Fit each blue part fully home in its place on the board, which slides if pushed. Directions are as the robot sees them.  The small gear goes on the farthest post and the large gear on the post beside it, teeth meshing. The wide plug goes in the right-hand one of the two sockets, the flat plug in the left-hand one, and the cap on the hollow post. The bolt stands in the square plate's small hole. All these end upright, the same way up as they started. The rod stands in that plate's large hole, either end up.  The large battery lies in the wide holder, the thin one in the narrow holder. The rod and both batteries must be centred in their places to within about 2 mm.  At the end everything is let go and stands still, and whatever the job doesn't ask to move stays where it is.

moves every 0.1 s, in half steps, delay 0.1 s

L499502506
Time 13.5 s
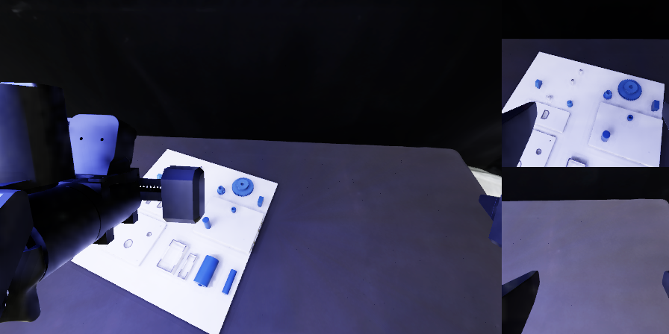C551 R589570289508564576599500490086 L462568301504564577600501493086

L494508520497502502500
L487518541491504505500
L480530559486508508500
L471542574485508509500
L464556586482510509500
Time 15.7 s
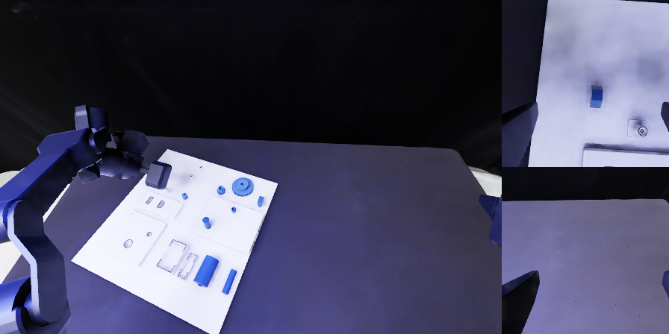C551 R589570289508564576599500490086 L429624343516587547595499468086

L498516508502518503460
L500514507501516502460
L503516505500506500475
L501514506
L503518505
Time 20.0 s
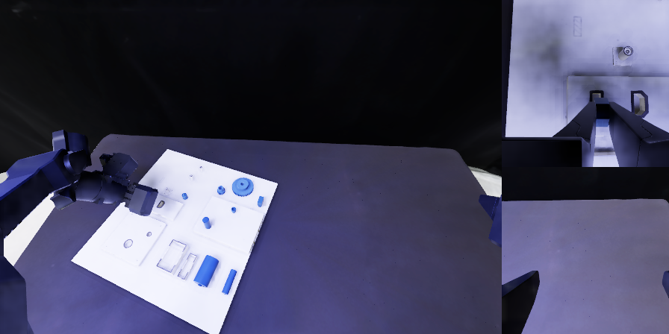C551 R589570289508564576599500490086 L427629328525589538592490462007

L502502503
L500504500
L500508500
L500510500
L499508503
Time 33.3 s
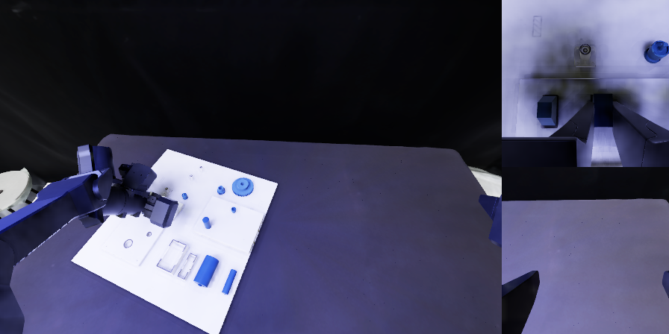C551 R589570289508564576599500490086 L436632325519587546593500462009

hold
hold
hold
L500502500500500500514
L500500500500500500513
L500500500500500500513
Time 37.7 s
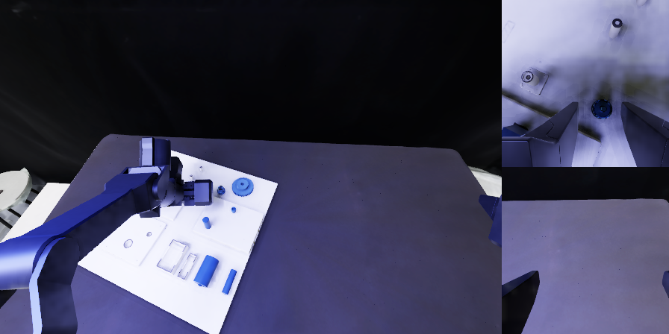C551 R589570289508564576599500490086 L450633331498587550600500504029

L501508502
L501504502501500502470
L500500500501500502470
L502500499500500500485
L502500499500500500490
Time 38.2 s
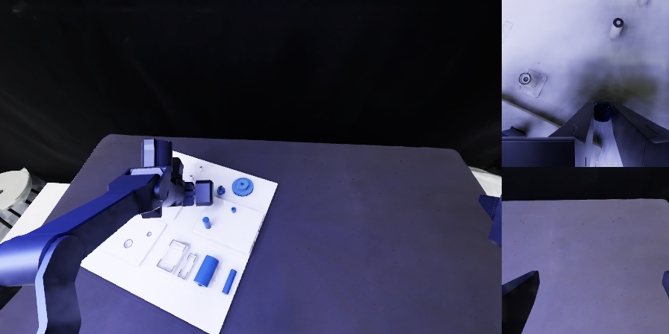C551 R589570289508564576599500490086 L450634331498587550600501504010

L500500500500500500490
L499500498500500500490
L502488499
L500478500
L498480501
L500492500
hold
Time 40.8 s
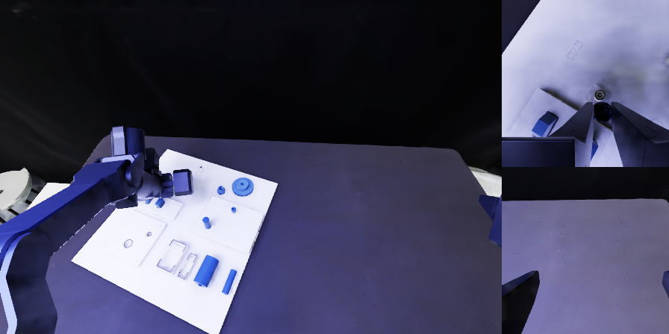C551 R589570289508564576599500490086 L437628333492587549599501514010

L499502510
L499502510
L499500510
L499500510
L501502506
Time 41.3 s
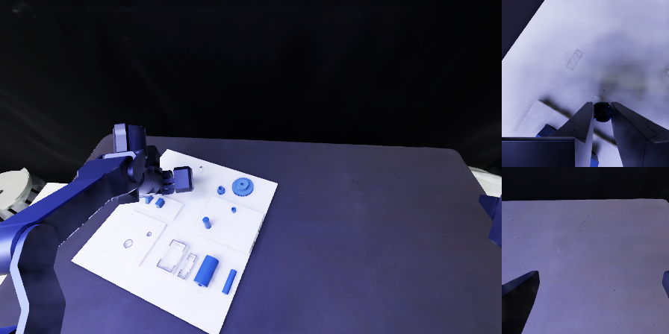C551 R589570289508564576599500490086 L437628336492587549599501514010

L501504502
L500504500
L500506500
L500510500
L500508500
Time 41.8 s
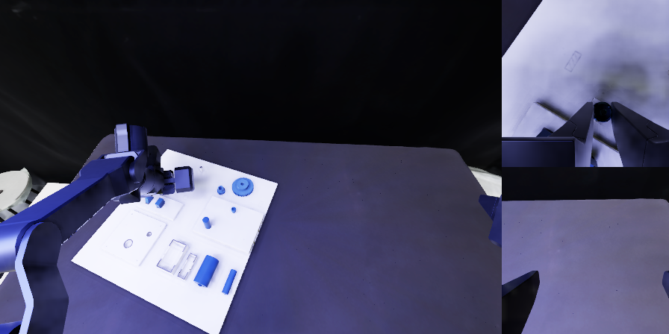C551 R589570289508564576599500490086 L437629336493587549599501514010

L500508500
L498508501
L498508501
L500504500
hold
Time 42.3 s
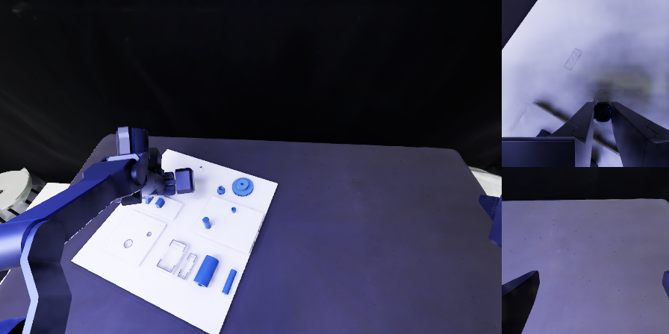C551 R589570289508564576599500490086 L437631336492587549599501514010

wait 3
L502500499500500500514
L500500500500500500514
L500500500500500500513
hold
L500486500500500500507
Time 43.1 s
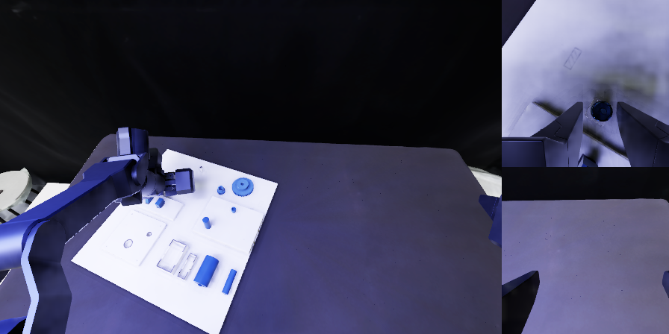C551 R589570289508564576599500490086 L437631336493587549599501514023

L500474500500500500508
L500466500500500500505
L501466502
L500468500
L498482501
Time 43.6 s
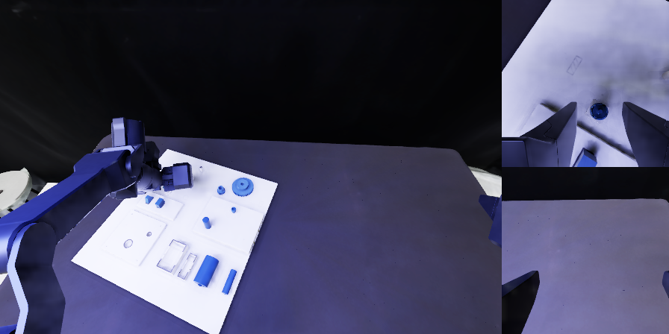C551 R589570289508564576599500490086 L437624336493587549599501514031

L498494501
hold
hold
L549506500503510501500
L655518492510534501500
L735524473516552499500
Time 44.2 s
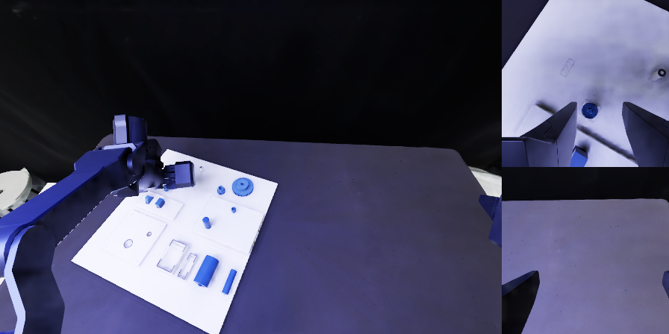C551 R589570289508564576599500490086 L449625336497586552600501505031

L702522462513546499500
L593508475506522499500
L515502493
L496498500
hold
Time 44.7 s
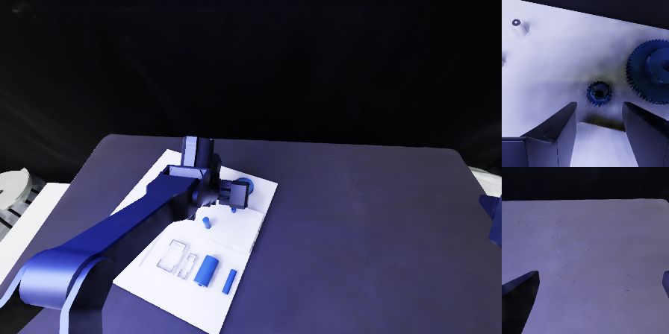C551 R589570289508564576599500490086 L474628331509582556599500484031

hold
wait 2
L500504504
L501510509
L500512512
L500512512
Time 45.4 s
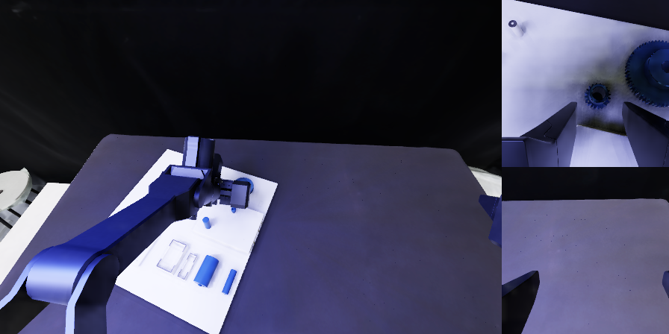C551 R589570289508564576599500490086 L475629332509582556599500484031

L499510510
L501510509
L500508507
L500506507
L501506506
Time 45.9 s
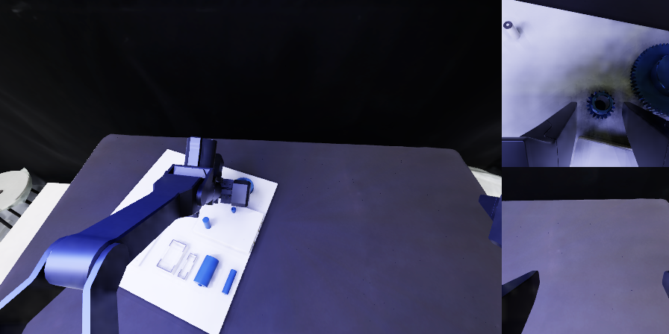C551 R589570289508564576599500490086 L475631334509582556599500484031

L501508506
L502506503
L501502502502500499468
L501500502502500499468
L500502500500500500483
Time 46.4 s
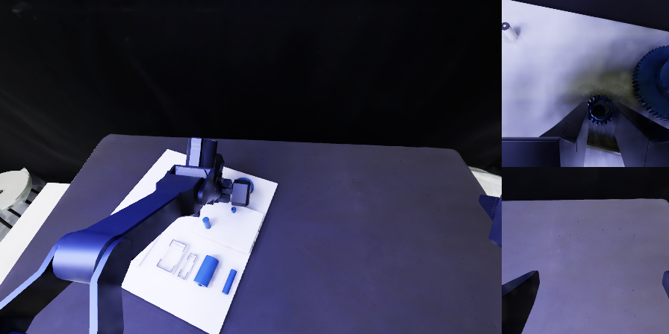C551 R589570289508564576599500490086 L475632335509582557599500484012

L497502499498498501488
L500500500500500500488
L500500500500500500488
L500488500
L500476500
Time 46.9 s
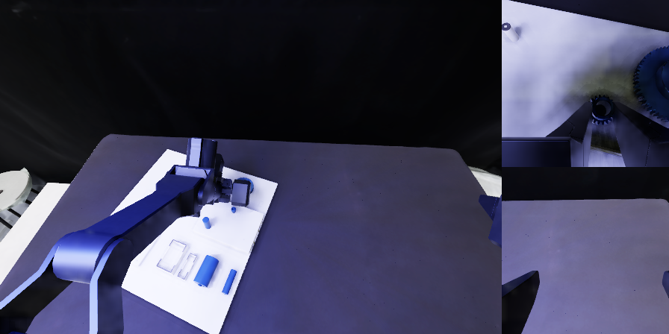C551 R589570289508564576599500490086 L475632335509582556599500485012

L500480500
L500492500
hold
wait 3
L492496510500498500490
L469490533500492500490
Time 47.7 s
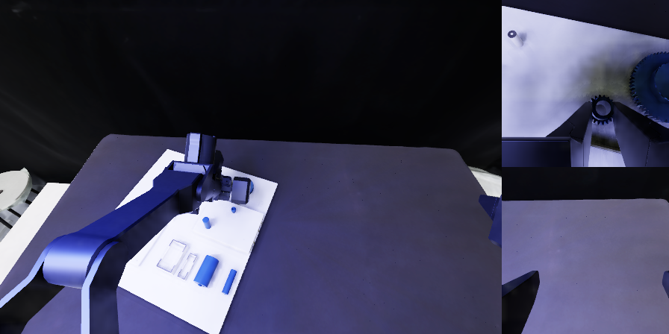C551 R589570289508564576599500490086 L475629336508582556599500485012

L441482557500486500490
L423478566500482500490
L425482558500484500490
L448488537501488502490
L477498516
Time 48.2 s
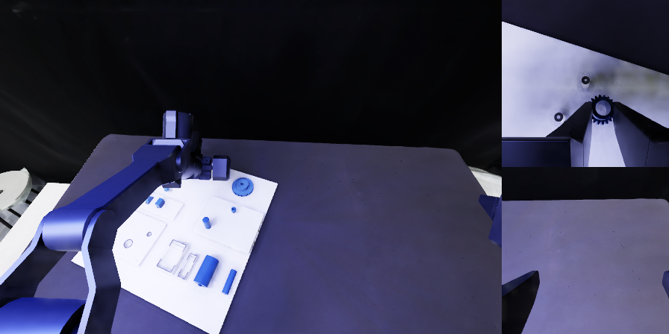C551 R589570289508564576599500490086 L459625349501582557600500497012

L497500502
L500502500
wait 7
L501502509
L501504516
L500502519
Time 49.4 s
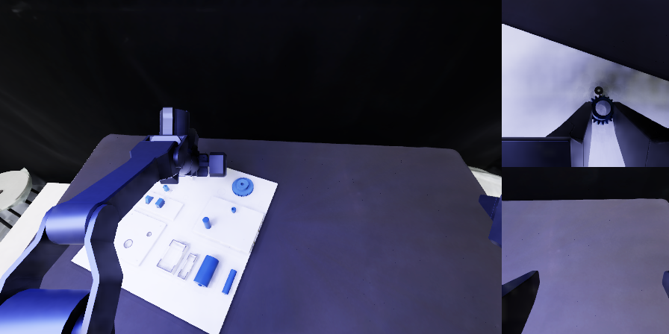C551 R589570289508564576599500490086 L459626351501582557600501498012

L501502516
L499502514
L499502514
L499500510
hold
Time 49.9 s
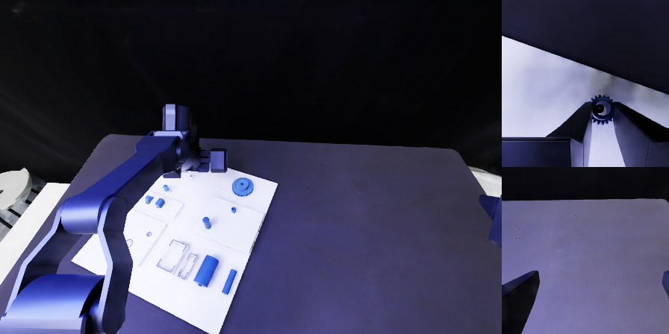C551 R589570289508564576599500490086 L459627354501582557600501498012

L500504500
L498508501
L500510500
L497510499
L500508500
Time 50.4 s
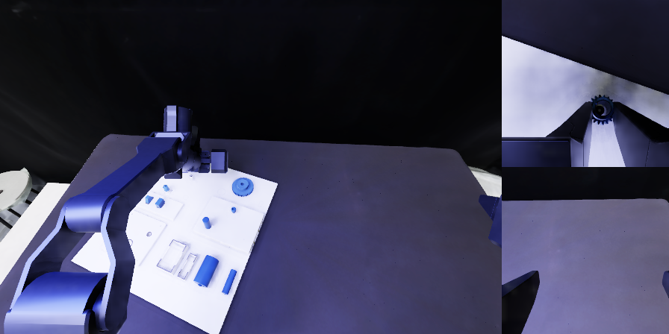C551 R589570289508564576599500490086 L459628354501582557600501498012

L498510501
L500510500
L497508499
L500508500
L498510501
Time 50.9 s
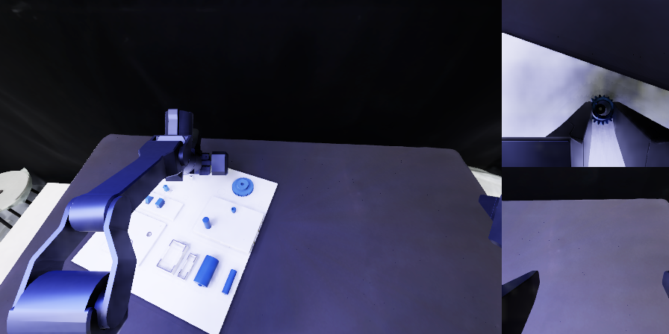C551 R589570289508564576599500490086 L459630354501582557600501498012

L498510501
L499510498
L499508498
L500506500
hold
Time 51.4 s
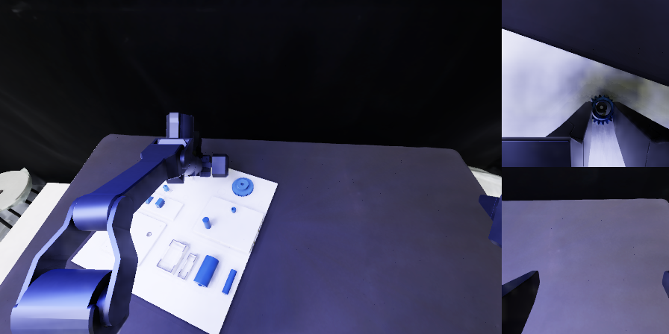C551 R589570289508564576599500490086 L459632354501582557600501498012

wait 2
L499500498499500498514
L500498500500500500514
L500498500500500500513
hold
L500486500
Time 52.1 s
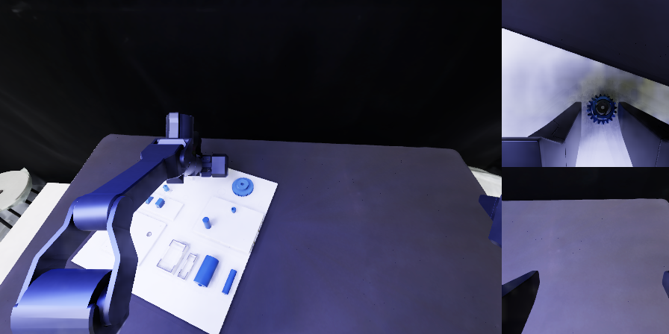C551 R589570289508564576599500490086 L459632354501582557600501498025

L500474500
L500476500
L500484500500500500523
L500488500500500500523
L500492500502500499511
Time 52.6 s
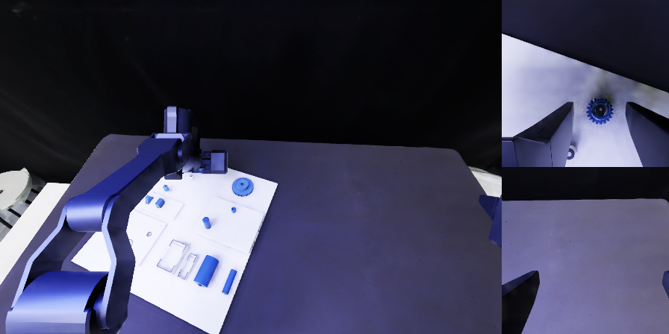C551 R589570289508564576599500490086 L459628354501582557600501498051

L500496500
hold
hold
hold
L521498492500504500500
L569498467500514500500
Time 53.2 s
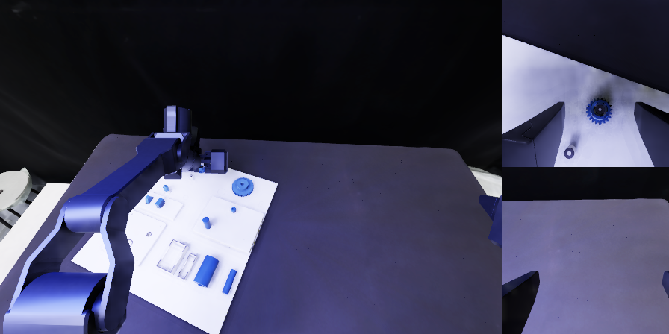C551 R589570289508564576599500490086 L459628354501582557600500498048

L623500433500526500500
L646502410500532500500
L628504407498530501500
L583504432500522500500
L532504468500510500500
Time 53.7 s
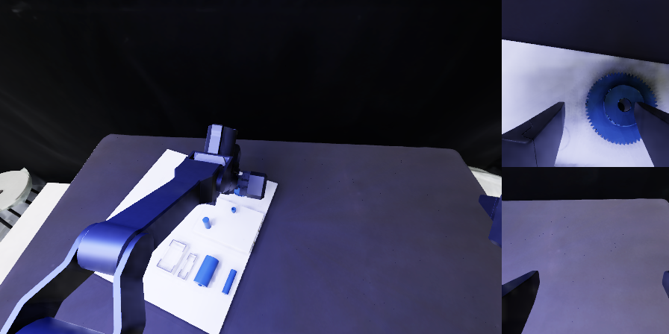C551 R589570289508564576599500490086 L489627335514582555597500475048

L503500493
hold
hold
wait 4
L503506505
L504510510
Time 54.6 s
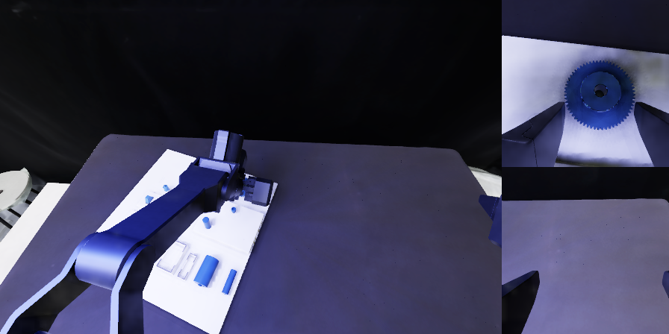C551 R589570289508564576599500490086 L489628335515582555597500474048

L505512511
L504512510
L503510508
L504510507
L503508508
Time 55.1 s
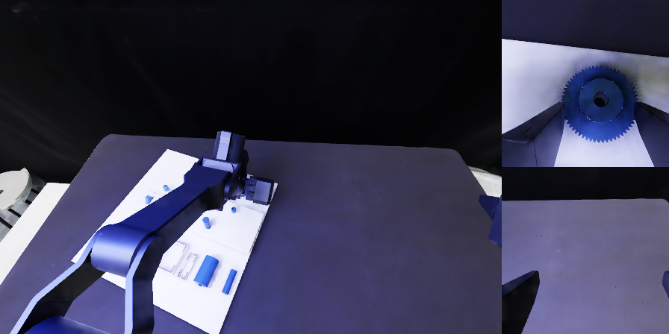C551 R589570289508564576599500490086 L490630337515582555597500474048

L501508506
L501508506
L501508506
L500506504
L501504502500500500460
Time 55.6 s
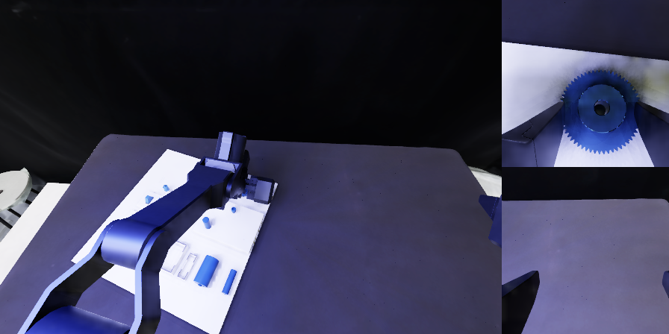C551 R589570289508564576599500490086 L490632338515582555597500474048

L501500502500500500460
L500500500500500500467
L500500500500500500472
L500502500500500500472
L500500500500500500472
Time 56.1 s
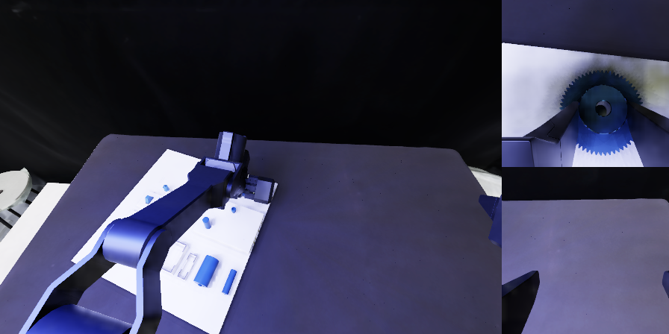C551 R589570289508564576599500490086 L490632339515582555597500474029

L500488500
L499476498
L500480500
L500492500
hold
hold
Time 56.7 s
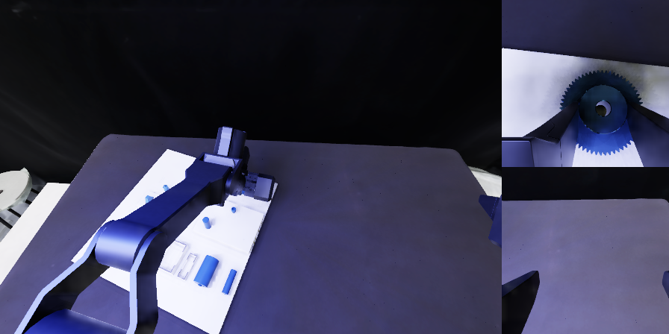C551 R589570289508564576599500490086 L490629338515582555597500474029

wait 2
L455492514500490500490
L350474539500466500490
L264460547500446500490
L290464529500452500490
L399484508500478500490
L484498501
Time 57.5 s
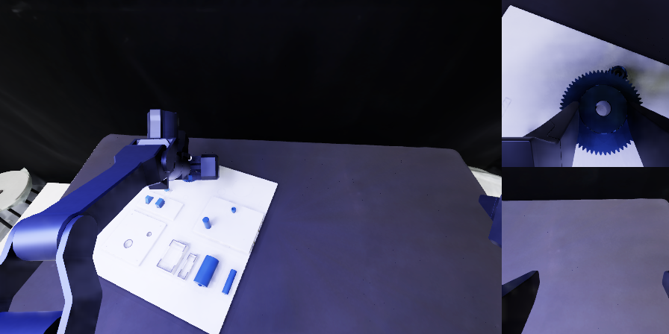C551 R589570289508564576599500490086 L451623345497582557600501504029

L507502500
hold
hold
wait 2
L501506502
L499512506
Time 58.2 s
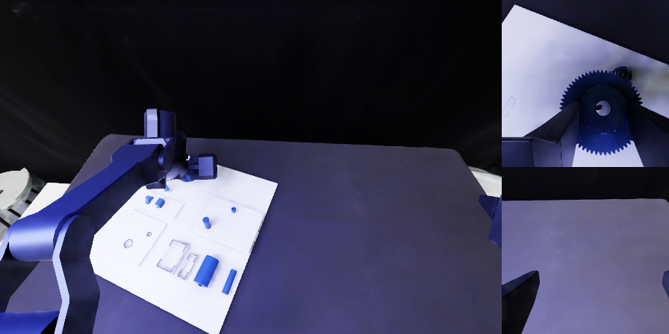C551 R589570289508564576599500490086 L453623345498582557600500503028

L500516507
L500514507
L501510506
L500506504
L501506502
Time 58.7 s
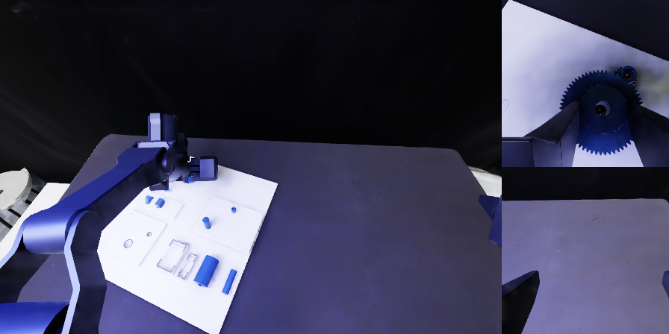C551 R589570289508564576599500490086 L453626346498582557600500503028

L500508500
L500510500
L500510500
L501508502
L501508502
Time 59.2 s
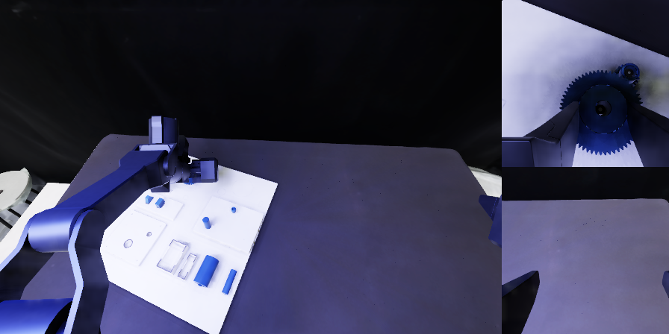C551 R589570289508564576599500490086 L453628346498582557600500503028

L500508500
L500508500
L500510500
L500510500
L500510500
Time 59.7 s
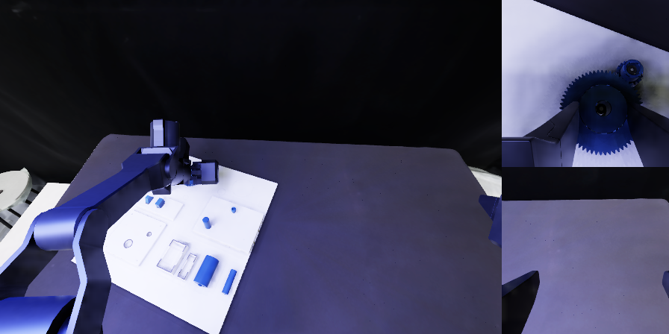C551 R589570289508564576599500490086 L453631346498582557600500503028

L500508500
L501508502
L499506503
hold
hold
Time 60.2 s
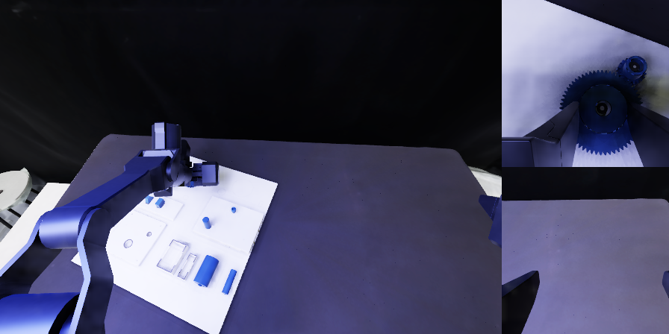C551 R589570289508564576599500490086 L453632346498582557600500503028

hold
L502498499500500500514
L499500498500500500514
L500500500500500500513
hold
L501484502
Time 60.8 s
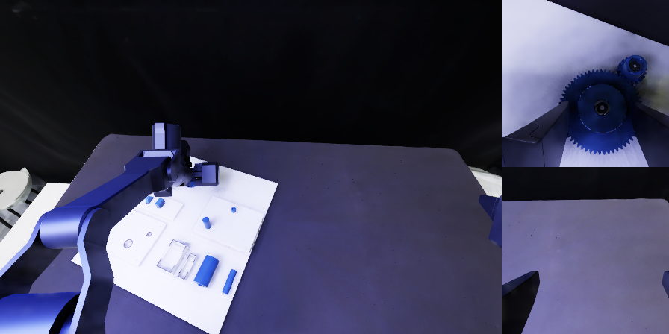C551 R589570289508564576599500490086 L453632346498582557600500503040

L500476500
L499478498
L500486500501500502487
L502490499500500500487
L500492500
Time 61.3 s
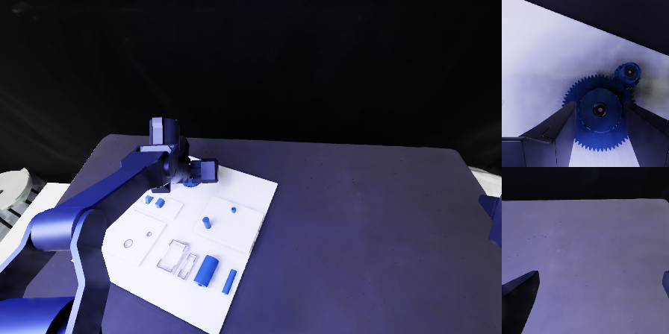C551 R589570289508564576599500490086 L453628346498582557600500503022

L498494501502500499506
hold
hold
hold
hold
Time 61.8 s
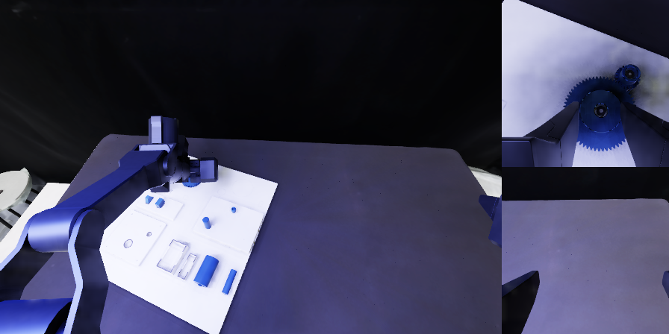C551 R589570289508564576599500490086 L452628346498582557600500503029

hold
L519498488498504501500
L561494458496514500500
L608492417491524501500
L632494383489532502500
L626498368489534502500
L599504378492530503500
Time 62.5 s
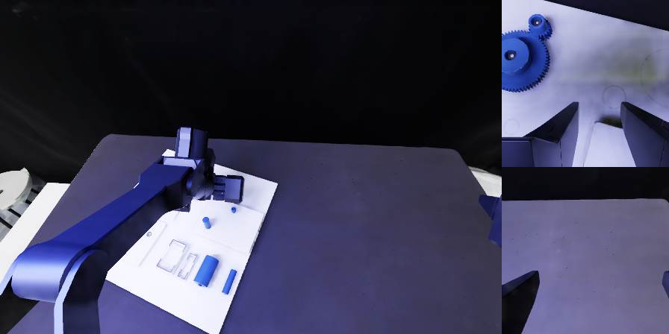C551 R589570289508564576599500490086 L477626325509586551598500483029

L559504417494520501500
L523502465498508501500
L503498493
hold
hold
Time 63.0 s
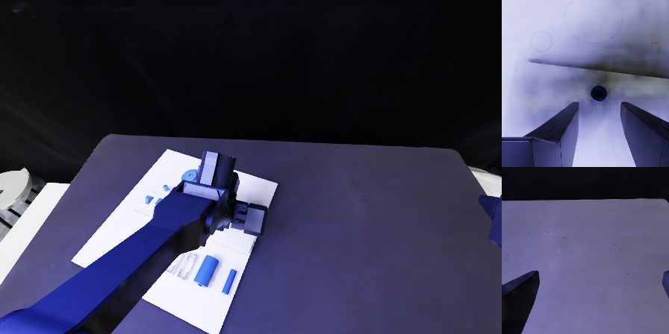C551 R589570289508564576599500490086 L484626315513587548597500474029

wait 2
L501510506
L504520514
L504524518
L504518514
L501512509
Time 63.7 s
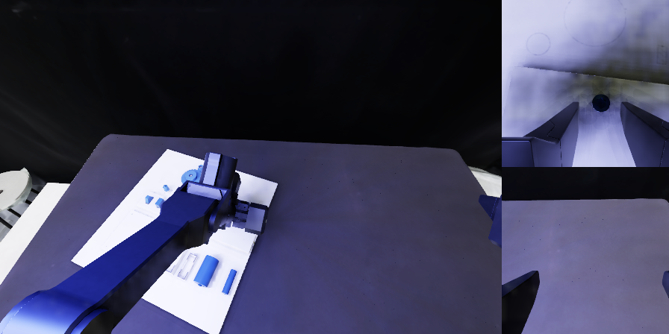C551 R589570289508564576599500490086 L485629317513587548597500474029

L501508506
L500506504500500500471
L501502502500500500471
L500502500500500500486
L500502500500500500491
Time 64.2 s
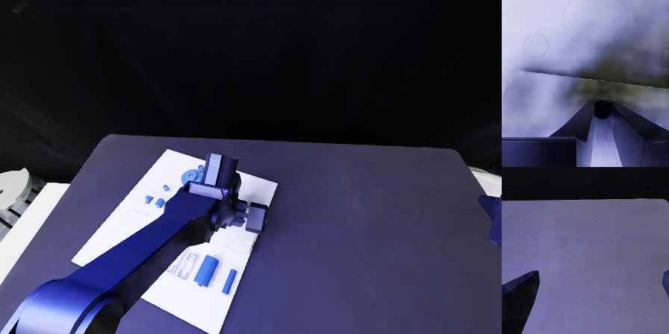C551 R589570289508564576599500490086 L485631318513587548597500474009

L500502500500500500491
L500500500500500500491
L500488500
L500476500
L500470500
L500468500
L500468500
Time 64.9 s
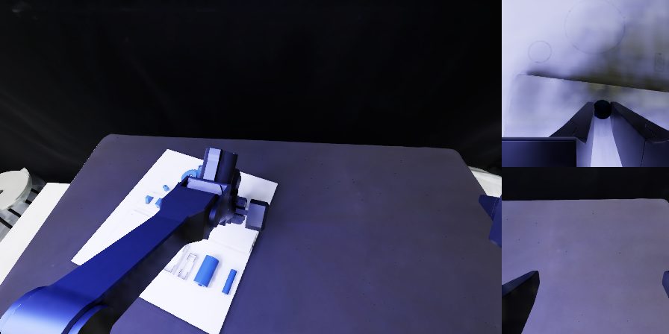C551 R589570289508564576599500490086 L485626318513587548597500474009

L500468500
L500468500
L500478500
L499490498
hold
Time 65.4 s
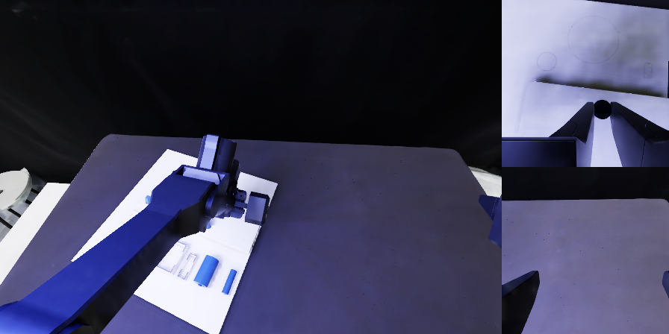C551 R589570289508564576599500490086 L485620318513587548597500474009

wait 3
L473504498498494501491
L409510493494478501491
L333520476489458502491
L290528449487446501491
L291532424488444500491
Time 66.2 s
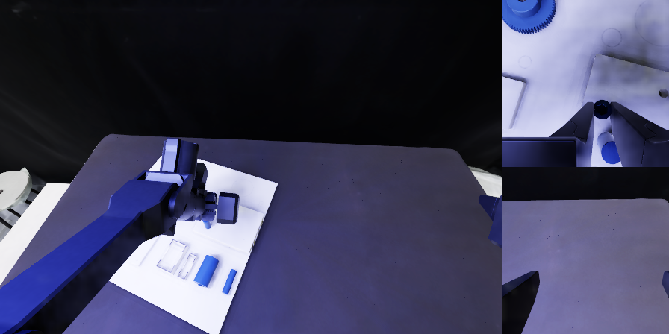C551 R589570289508564576599500490086 L457623313500590545600500498009

L327528418490450499491
L395518440492468498491
L458506474497486499491
L492498495
L503498501
